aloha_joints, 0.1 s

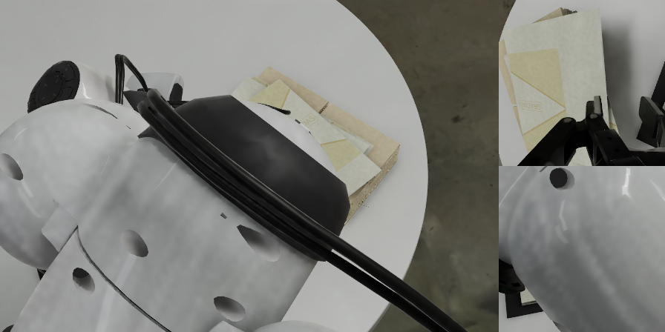R joints 61 52 -37 -112 1 148 11, 565 159 109, 12 -47 -87, -35 81 -48, 42. Camera 1 217 1032, 54 -9 -84, -17 -98 0
[1.066, 0.902, -0.648, -1.951, 0.024, 2.585, 0.195, 0.47]

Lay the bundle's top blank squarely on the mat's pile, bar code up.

[1.356, 1.249, -0.833, -1.809, -0.143, 2.450, 0.526, 0.39]
